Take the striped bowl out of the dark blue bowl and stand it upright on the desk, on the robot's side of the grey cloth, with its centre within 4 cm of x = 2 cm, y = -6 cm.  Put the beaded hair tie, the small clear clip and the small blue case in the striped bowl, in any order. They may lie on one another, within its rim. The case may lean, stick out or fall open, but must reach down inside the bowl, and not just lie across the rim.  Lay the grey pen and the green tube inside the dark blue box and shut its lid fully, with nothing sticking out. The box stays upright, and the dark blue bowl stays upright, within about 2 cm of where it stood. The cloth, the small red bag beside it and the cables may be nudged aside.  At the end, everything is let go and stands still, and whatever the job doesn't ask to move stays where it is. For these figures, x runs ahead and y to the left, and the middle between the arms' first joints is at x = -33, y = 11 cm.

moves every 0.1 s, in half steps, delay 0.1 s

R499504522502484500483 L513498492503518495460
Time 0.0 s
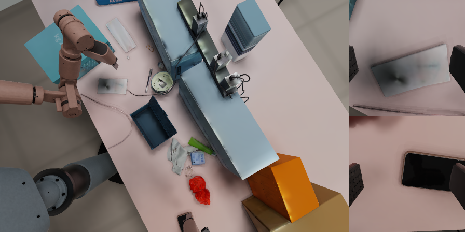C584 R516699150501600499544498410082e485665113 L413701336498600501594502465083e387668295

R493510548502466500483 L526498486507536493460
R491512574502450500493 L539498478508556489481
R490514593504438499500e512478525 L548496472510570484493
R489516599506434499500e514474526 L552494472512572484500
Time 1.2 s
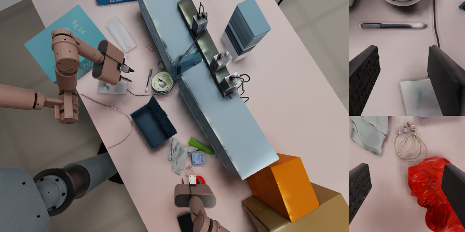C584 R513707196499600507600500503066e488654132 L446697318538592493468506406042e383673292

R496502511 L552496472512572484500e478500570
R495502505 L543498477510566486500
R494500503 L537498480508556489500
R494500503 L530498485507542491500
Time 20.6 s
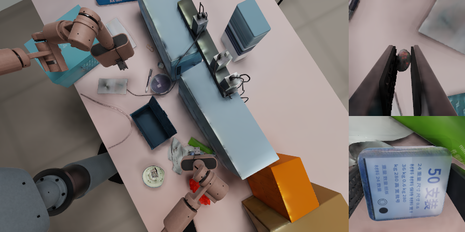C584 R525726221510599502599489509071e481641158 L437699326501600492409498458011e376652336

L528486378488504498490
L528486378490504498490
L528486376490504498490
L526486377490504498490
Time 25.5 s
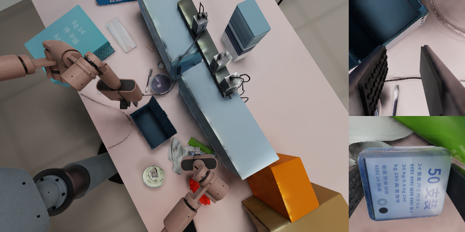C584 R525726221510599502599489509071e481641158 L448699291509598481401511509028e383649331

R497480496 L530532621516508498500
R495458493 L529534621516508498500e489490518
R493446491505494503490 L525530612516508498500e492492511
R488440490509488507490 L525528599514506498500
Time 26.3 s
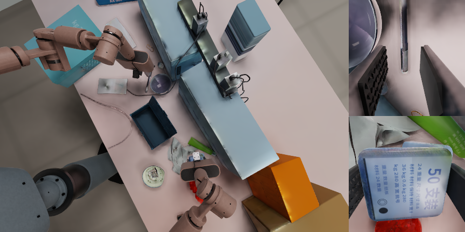C584 R522711218506599509598493516071e486642150 L458710328511599497403512521028e381644337

hold
hold
hold
R495472497498498502490 L500500502500500498496
R491442493
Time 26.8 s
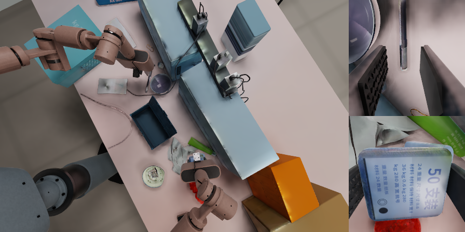C584 R522710216505600507598494517071e487641149 L458709328512599497403512522027e381644337

R472420488496496501490
R453414481494492501490
R427444473494492501490
R408474469494494501490
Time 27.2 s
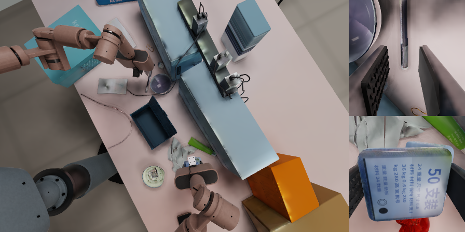C584 R512694214504600505598495521071e488639149 L458709328512599497403512522026e380644338

R400490467494492501490
R398494465494492501490
R397496463494492501490
R398496465496492501490
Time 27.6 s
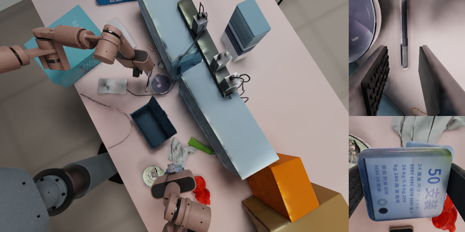C584 R490692206503600500597497525071e485646147 L458709328512599497403512522026e380644338

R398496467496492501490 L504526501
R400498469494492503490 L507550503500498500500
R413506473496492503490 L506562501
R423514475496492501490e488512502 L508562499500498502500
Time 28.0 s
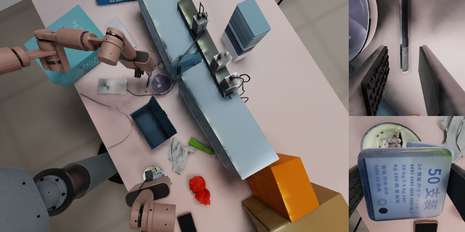C584 R468692199502600497596500529071e481653148 L460719329512599497403513520026e380647336

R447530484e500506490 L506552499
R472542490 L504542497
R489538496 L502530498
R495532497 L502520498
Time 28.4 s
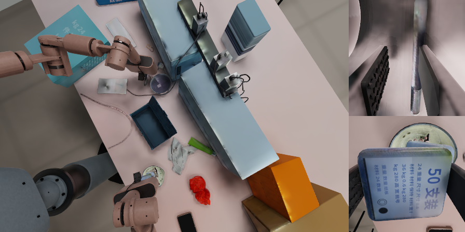C584 R462699197501600496595500532071e480655147 L460726329512599497403512520026e380650334

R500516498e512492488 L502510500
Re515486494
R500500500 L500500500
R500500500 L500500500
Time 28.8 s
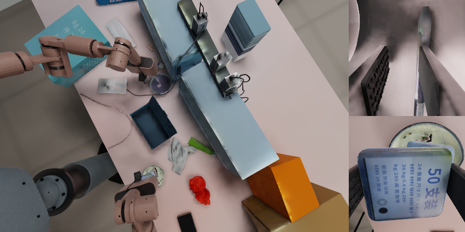C584 R462701197502600496595500532071e481655145 L461726328512599497403512520026e381650334

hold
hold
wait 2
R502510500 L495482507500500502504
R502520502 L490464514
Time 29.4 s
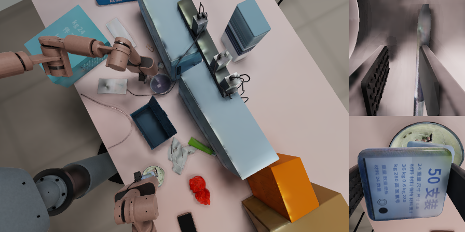C584 R462701197502600496595500532071e481655145 L460725329511599497403511520028e381649334

R504522501 L487486524501496508500
R506522501e510496488 L485514535502494516500
R510520502e512490488 L490524526502498512500
R515516504 L497526509
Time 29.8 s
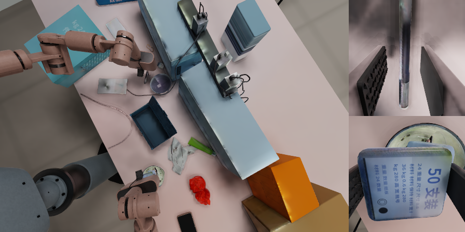C584 R463706198502600496595500531071e481656143 L457725335504600499402504518029e383646334

R517514504 L500522502
R517512504 L500516500
R515508504 L500508500
R513506504
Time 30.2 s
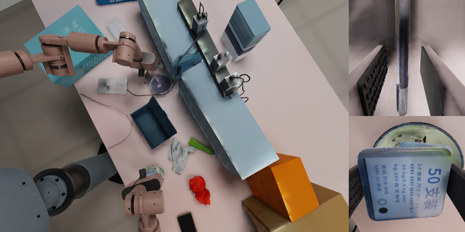C584 R466709198501600496595500532071e483655142 L457728335504600499402504518029e384646333

R507502503
hold
hold
hold
